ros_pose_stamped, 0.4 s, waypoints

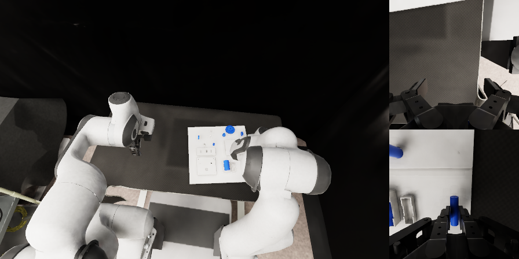R 410 -314 55, -3 -1 -100, 15 -99 1, 13. L 327 250 316, -2 -1 -100, -100 0 2, 85. Camera -81 -23 1156, 53 4 -85, 10 -100 2
right_pose: {position: {x: 0.4096, y: -0.3137, z: 0.0553}, orientation: {x: 0.997, y: 0.073, z: -0.016, w: 0.004}}
right_gripper: {position: 0.0130}
left_pose: {position: {x: 0.3266, y: 0.2503, z: 0.3164}, orientation: {x: 0.709, y: -0.705, z: -0.003, w: 0.009}}
left_gripper: {position: 0.0850}

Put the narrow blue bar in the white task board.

right_pose: {position: {x: 0.3784, y: -0.2476, z: 0.0737}, orientation: {x: 0.997, y: 0.068, z: -0.048, w: 0.004}}
right_gripper: {position: 0.0000}
